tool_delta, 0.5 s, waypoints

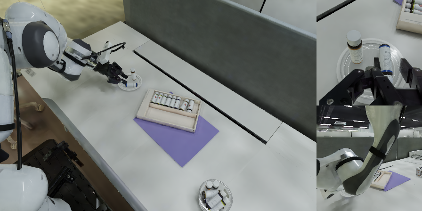R -175 778 776, 77 64 -2, -2 -1 -100, 32. Camera 833, 0 79 61, 100 0 0

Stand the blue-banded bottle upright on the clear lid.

R493495519500500500501
